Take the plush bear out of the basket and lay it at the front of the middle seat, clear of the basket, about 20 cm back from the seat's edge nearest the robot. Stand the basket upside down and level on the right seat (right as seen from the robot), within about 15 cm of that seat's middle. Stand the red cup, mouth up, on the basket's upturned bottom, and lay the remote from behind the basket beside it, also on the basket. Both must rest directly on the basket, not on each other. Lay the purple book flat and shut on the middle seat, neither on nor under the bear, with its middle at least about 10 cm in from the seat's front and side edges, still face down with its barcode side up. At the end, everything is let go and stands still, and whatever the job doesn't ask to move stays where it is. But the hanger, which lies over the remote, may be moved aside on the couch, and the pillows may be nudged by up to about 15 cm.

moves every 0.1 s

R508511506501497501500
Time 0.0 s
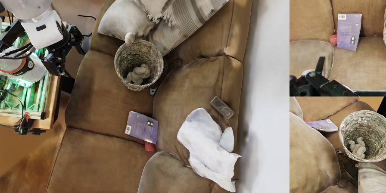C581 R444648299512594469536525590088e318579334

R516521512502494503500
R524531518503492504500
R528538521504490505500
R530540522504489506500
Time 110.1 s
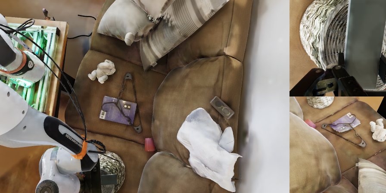C581 R439728186510598481514480403044e399595284

R478501462500506498490
R483501469500505498490
R484505469500504498490
R487508472500504497490
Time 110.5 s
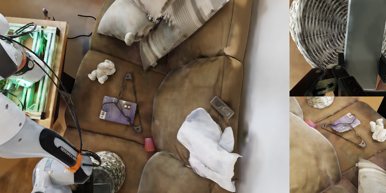C581 R431729177509598480510479403044e399598280

R489510474500503497490
R494508480500503497490
R498510485501502497490
R502511490
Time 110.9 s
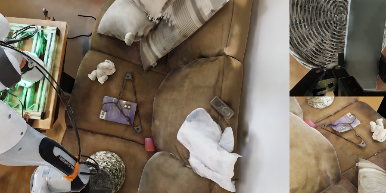C581 R427732172508598480508479402044e399602276

R503512492
R503511492
R503510492
R503507493
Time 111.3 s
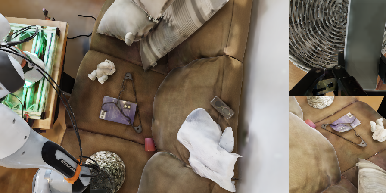C581 R426736170508598481508480402044e399605273

R504506494
R505506495
R505504496
R505503496499501497490
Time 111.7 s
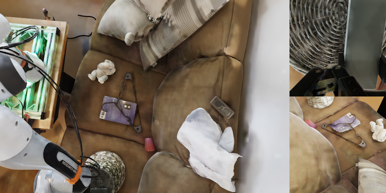C581 R426739170508598482508481402044e400606272

R505502496499501497490
R504500495498501497517
R504499495498501497517
R504499496498501497517
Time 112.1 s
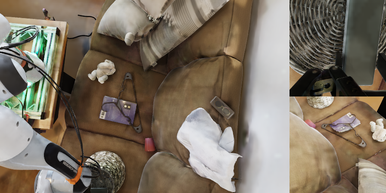C581 R427739170508598481508481402054e400607272

R504499496499501497510
R504499496
R502500497
R501500498
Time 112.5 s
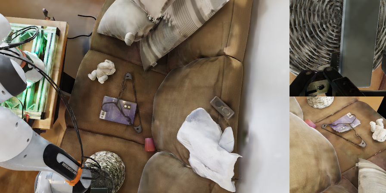C581 R427739169510598481507480402060e400607272

hold
hold
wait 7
R502489501
R504478502
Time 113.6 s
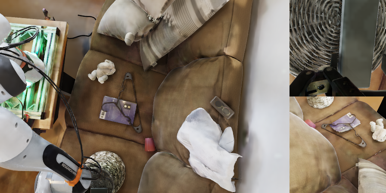C581 R428738169511597480506479402060e399606272

R511469511500496501464
R516461522500493502464
R521468536502488503467
R521478548503484504477
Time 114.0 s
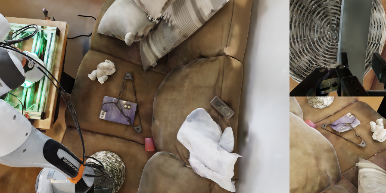C581 R435731171512597479514477404031e400603276

R516488550503484504488
R513494552503483504500
R514495552503481504500
R512494547502482504500
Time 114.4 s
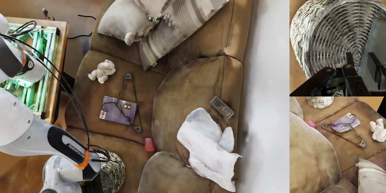C581 R443731183513598483531480407024e401600281

R514493548501482504500
R516493548501481504500
R514493546501482504500
R515494546501482504500
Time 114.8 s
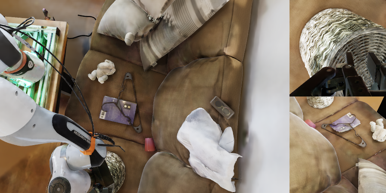C581 R450731194513598486547482414024e401597285

R515495547500481503500
R513495543500482503500
R513498544500482503500
R514501544500481504500
